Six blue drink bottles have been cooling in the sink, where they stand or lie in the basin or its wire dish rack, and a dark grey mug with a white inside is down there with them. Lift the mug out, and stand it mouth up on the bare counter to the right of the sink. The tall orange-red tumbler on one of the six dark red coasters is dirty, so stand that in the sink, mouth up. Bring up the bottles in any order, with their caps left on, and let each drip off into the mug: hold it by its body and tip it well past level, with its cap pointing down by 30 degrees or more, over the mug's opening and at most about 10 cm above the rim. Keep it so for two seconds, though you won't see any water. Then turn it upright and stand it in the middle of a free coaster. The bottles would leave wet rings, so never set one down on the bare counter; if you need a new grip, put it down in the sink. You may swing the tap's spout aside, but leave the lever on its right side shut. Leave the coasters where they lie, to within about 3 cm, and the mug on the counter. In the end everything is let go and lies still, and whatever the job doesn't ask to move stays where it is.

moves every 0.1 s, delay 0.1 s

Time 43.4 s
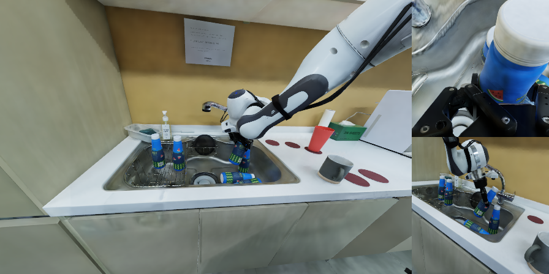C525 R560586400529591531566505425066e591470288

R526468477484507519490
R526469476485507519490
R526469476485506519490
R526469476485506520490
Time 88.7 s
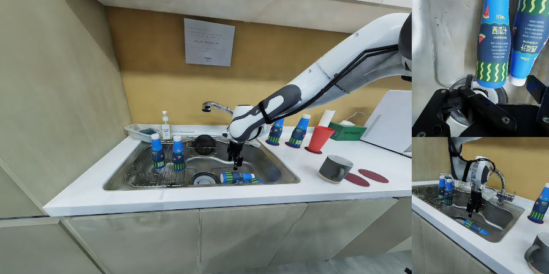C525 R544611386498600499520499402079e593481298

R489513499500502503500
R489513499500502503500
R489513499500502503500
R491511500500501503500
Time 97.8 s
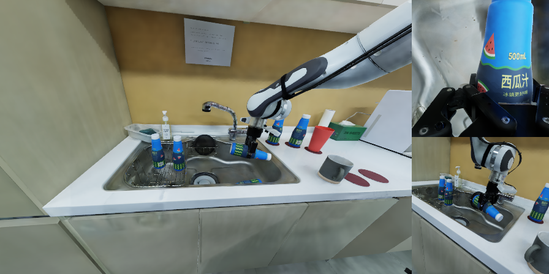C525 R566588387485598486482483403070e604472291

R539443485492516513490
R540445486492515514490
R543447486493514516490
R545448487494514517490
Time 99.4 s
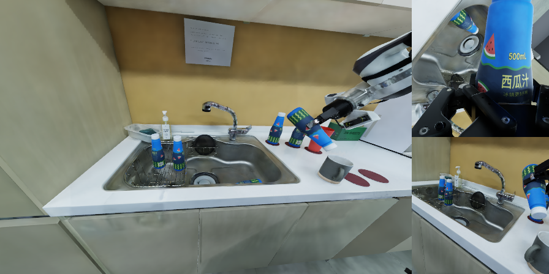C525 R618543374421561496460443429070e630464272

R544485501502508519490
R534488502502505515490
R529489503502504513490
R525490503502502511490
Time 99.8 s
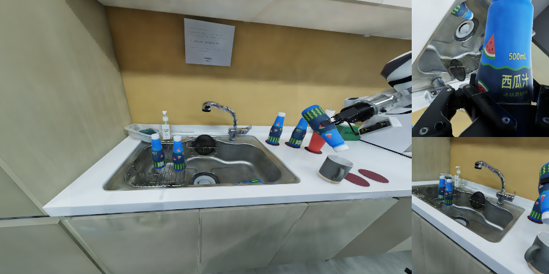C525 R628540373413549503462438431070e636466271

R523490503502502510490
R522491502502502509490
R519493503502501508490
R517493502501500507490
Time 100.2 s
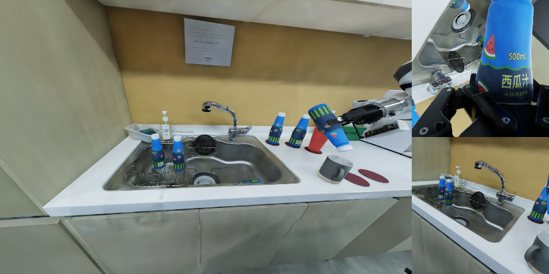C525 R633539372409542508465435432070e640468271

R515494502501500506490
R515494502501500506490
R516494502501500506490
R517493501501500506490
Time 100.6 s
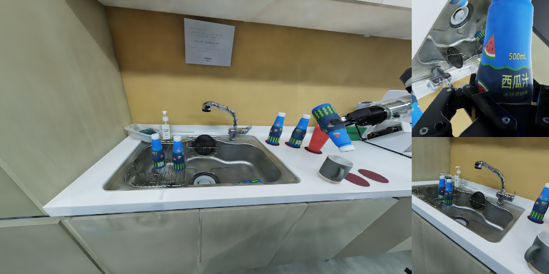C525 R636538372408538509466434433070e642470270

R516494501501500505490
R513495502501500504490
R510496502501499503490
R507496502501499503490
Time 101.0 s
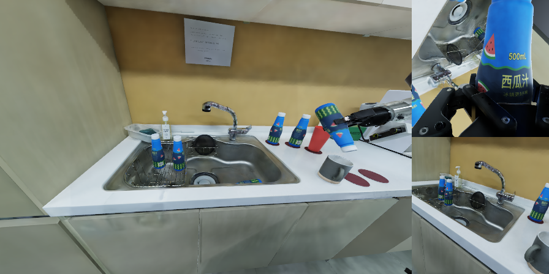C525 R638537372407535511467434433070e644471270

R506496502501498502490
R506496502
R506497502
R505498502
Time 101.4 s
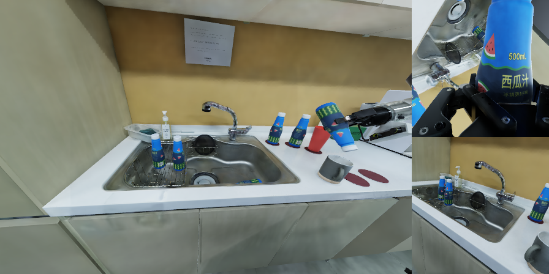C525 R639536372406533510469434432070e645472271

R504500501
hold
hold
hold
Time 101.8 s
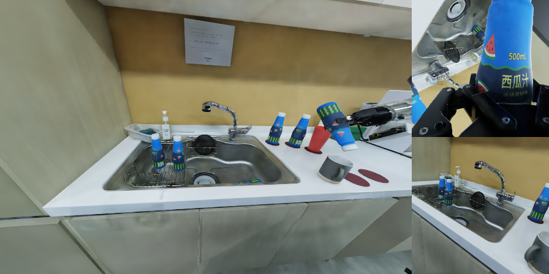C525 R640536373406532510470434431070e646474272

R499500498
R499500498
R499500498
R499500498
R499500498
R498500499
R498499499
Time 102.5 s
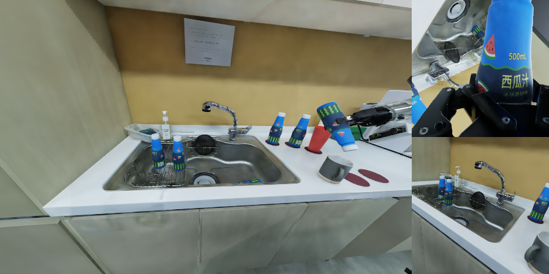C525 R640537373406533510470434431070e646474272

R498499499
R498499499
hold
hold
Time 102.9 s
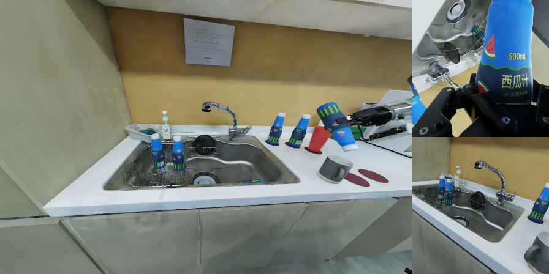C525 R640536373406533510470434432070e646474272

hold
hold
hold
hold
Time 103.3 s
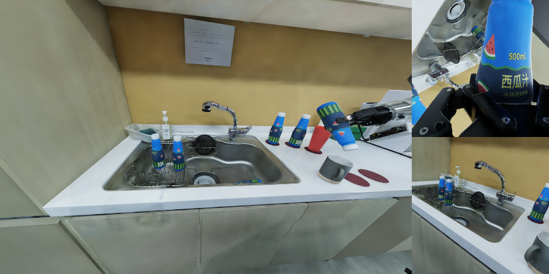C525 R640536373406533509470433432070e646473272

hold
hold
hold
hold
R501500501
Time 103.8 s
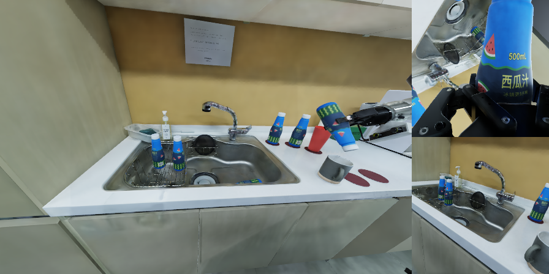C525 R639536372406533509470433432070e646473271

R501500501
R501501501
R501501501
hold
